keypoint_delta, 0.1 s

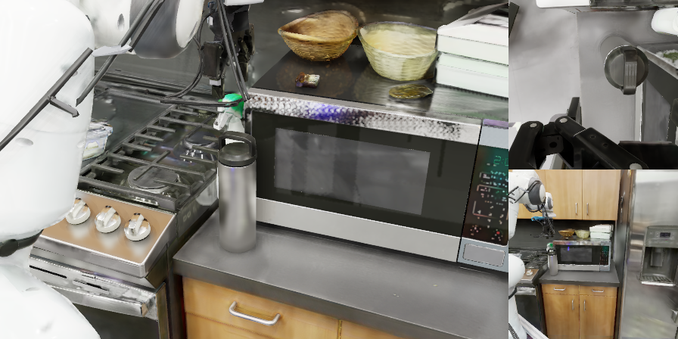R -43 430 1101, 0 100 0, 43 0 90, 89. Camera 780, 0 47 88, 100 0 0

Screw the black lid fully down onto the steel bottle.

R499503498500499496504500504
